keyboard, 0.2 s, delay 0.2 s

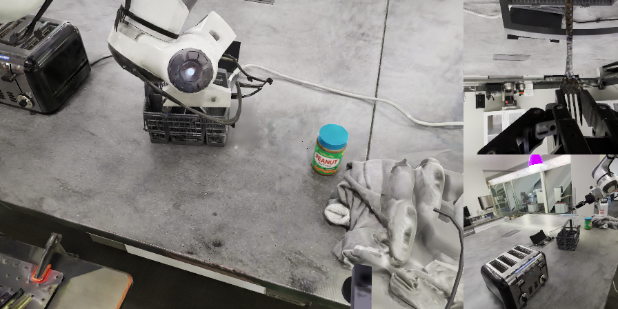R -87 544 792, -7 48 87, -100 -7 -4, 22. Camera 853, 0 76 65, 100 0 0

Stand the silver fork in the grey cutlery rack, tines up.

> d1 f30 x22
